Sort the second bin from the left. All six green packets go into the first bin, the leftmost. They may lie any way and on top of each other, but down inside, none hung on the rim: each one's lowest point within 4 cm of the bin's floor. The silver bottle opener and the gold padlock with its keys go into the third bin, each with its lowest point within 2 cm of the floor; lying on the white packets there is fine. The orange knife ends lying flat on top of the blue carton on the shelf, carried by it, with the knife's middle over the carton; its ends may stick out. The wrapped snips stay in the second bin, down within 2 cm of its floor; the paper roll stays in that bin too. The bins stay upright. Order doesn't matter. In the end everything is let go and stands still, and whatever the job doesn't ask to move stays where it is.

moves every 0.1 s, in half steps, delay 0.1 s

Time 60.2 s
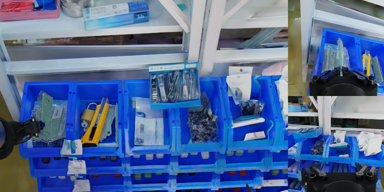C555 R566725353487528595599497515090e610710195 L443724385523576561595468504007e397627267

L504514504
L502512504
L504512504
L504512504
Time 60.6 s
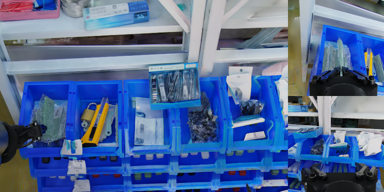C555 R566725353487528595599497515090e610710195 L443728385523576561595468504007e397628268

L504512504
L502504504
hold
L502496504
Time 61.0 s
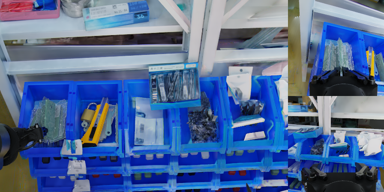C555 R566725353487528595599497515090e610710195 L443729385523576561595468504007e398629268

L502496504
L502496504
L504498502
hold
hold
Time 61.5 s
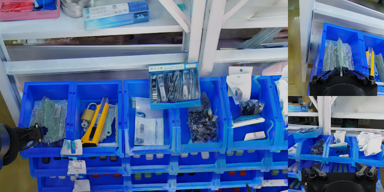C555 R566725353487528595599497515090e610710195 L443729385523575561595468504007e398629268

hold
L502496500500502502514
L500496500500502502510
L499456488500500500507
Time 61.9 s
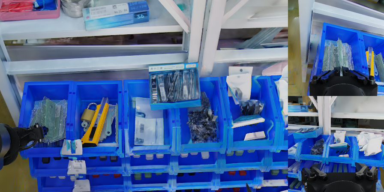C555 R566725353487528595599497515090e610710195 L444729385523576561595469503015e397628267

L497418478502500500500
L527428479510500503500
L563466480514502507500
L578494472512506507500
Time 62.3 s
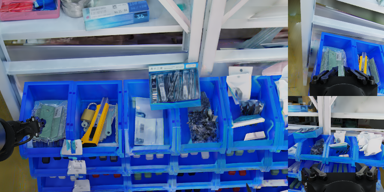C555 R566725353487528595599497515090e610710195 L448718382520573566596471502016e394625263

L573492478512504505500e498516498
L571494480514502507500e500520504
L573498478514504505500
L573508478510504505500
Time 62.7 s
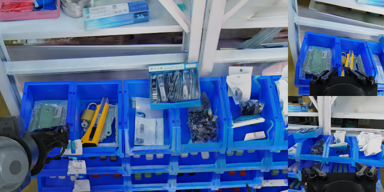C555 R566725353487528595599497515090e610710195 L461716379518566572597476498016e395627265

L565512484508502504500
L561512483508502504500
L537508488
L526514493e507518510
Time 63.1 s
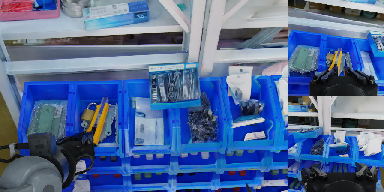C555 R566725353487528595599497515090e610710195 L473718376517563576598479495016e398629269

L520518499e507522510
L520520499
L514514501
L510510503
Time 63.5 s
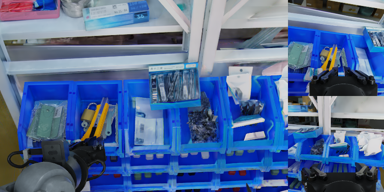C555 R566725353487528595599497515090e610710195 L477721376518563576598479495016e400632271

L508510500
L508510500
L508510502
L508510502
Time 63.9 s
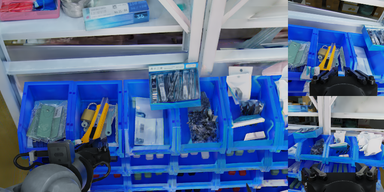C555 R566725353487528595599497515090e610710195 L479723376518563576598479495016e401633272

L504506500
hold
hold
hold
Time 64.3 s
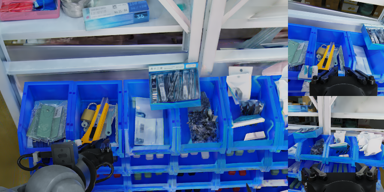C555 R566725353487528595599497515090e610710195 L480724376517563576598479495016e403634274

L503516526500504492500
L509530551501508484500
L496526540499502490500
L496524536498502492500
L510526539501504490500
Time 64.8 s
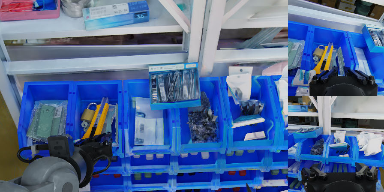C555 R566725353487528595599497515090e610710195 L482728384527561575595470490016e405638275

L498526530498502494500
L497522518
L499518518e510524505
L494516508e502522498
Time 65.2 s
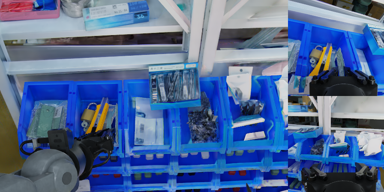C555 R566725353487528595599497515090e610710195 L483733389529560574594467490016e407641277

L482510501
L484496495
L495488490
L509488488
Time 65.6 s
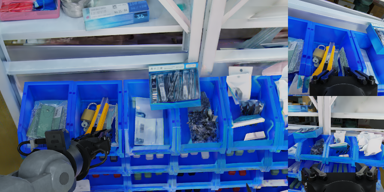C555 R566725353487528595599497515090e610710195 L480733388529561574594467490016e406643277

L513494491
L512498493
L510500495
L506498496
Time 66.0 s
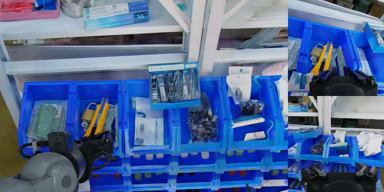C555 R566725353487528595599497515090e610710195 L482733386529561574594467490016e406642276

hold
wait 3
L500506500
L498512502
L494512502
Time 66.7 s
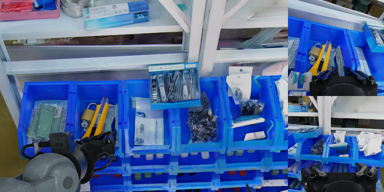C555 R566725353487528595599497515090e610710195 L483733386529561574594467490016e406642276

L490508499
L486504499
L482506499
L488504499
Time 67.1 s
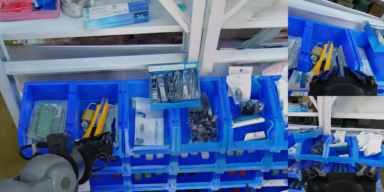C555 R566725353487528595599497515090e610710195 L481734386529560574594467490016e406643276

L494504500
hold
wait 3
L506498496
L512494495
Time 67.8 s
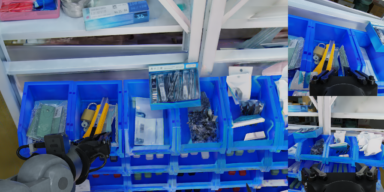C555 R566725353487528595599497515090e610710195 L480734386529561574594467490016e406643276

L516496497
L518496501
L512502503
L506508504
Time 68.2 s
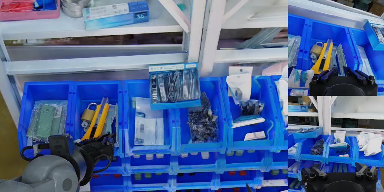C555 R566725353487528595599497515090e610710195 L483734386529561574594467490016e406643276

L504510502
L502504500
hold
hold
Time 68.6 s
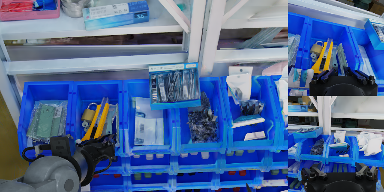C555 R566725353487528595599497515090e610710195 L483736386529561574594467490016e406643277

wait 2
L498486498
L494472498500498500500
L502472498
L514482501
L512494499
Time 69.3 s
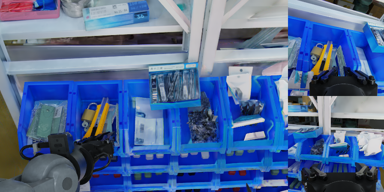C555 R566725353487528595599497515090e610710195 L483732385528561574594467491016e406642276

L506502502
L502508504
L500510504
L500512502
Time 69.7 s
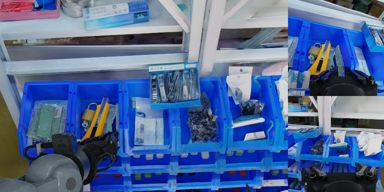C555 R566725353487528595599497515090e610710195 L484733386529561574594467491016e407643277

L498514504
L500514502
L498510500
L498508498
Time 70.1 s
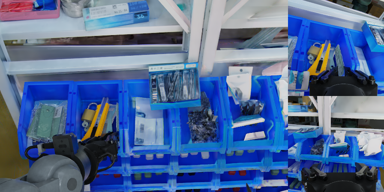C555 R566725353487528595599497515090e610710195 L484734387529560575594467490016e407644277

L498508496
L498508496e498510496
L498508498e496510496
L498508496
L496506496
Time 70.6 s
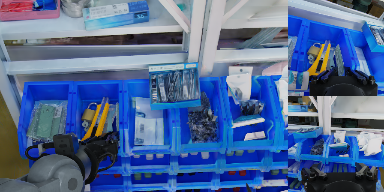C555 R566725353487528595599497515090e610710195 L484734387529560575594467491016e407644277

L496506496
L498506496
L498506496
L498506496
L498506496
L496506498
L498506498
L498506496
L498506496
L498506498
L498506498
L498506496
L494506496
L488506497
L484506497
L484506497
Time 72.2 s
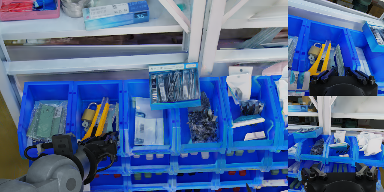C555 R566725353487528595599497515090e610710195 L483734387529560575594467490016e406645276

L488506497
L492506498
L496504498
L496504498
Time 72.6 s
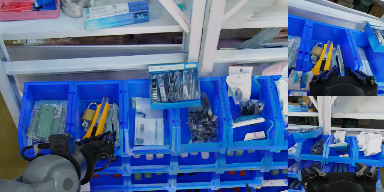C555 R566725353487528595599497515090e610710195 L482734387529560575594467491016e406644276

L496504498
L496504498
L496504498
L496504498
L496504498
L498504498
L498504498
L498504498
L498504498
L498498496
L498490496
L506492496
L516496501
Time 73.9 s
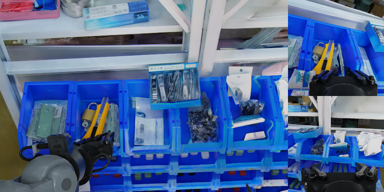C555 R566725353487528595599497515090e610710195 L481734386528561574594467492016e406644276

L518496503
L514502503
L510508501
L510514501
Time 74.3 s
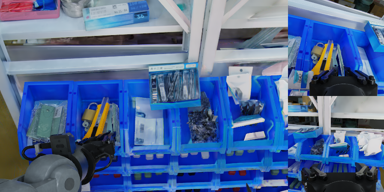C555 R566725353487528595599497515090e610710195 L483736386528562574594468491016e406645276

L506500506
L504490508
L506490506
L506490506
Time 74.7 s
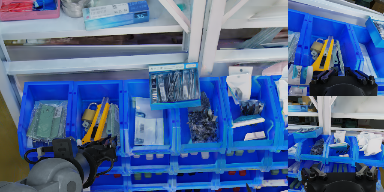C555 R566725353487528595599497515090e610710195 L483737386528562574594467491016e407646277

L504490506
L504490506
L504492506
L502492504
L500494504
L500494504
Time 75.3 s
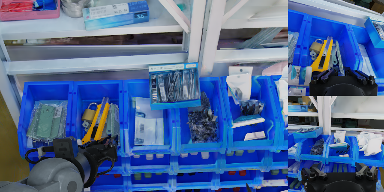C555 R566725353487528595599497515090e610710195 L484737386528561574594467491016e407646277

L500496502
L500496502
hold
hold
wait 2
